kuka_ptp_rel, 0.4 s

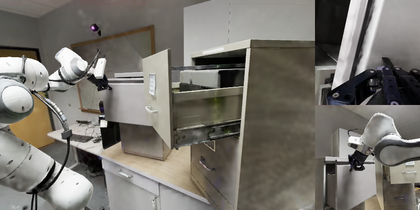R joints 3 -33 26 -120 -16 134 -72, 478 261 585, 79 -2 -61, -58 -34 -74, 0. Camera -199 -550 689, 82 53 -22, 54 -84 -4

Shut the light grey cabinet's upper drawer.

PTP_REL {A1 -2.06, A2 11.33, A3 0.13, A4 7.50, A5 -2.15, A6 6.52, A7 -0.31}
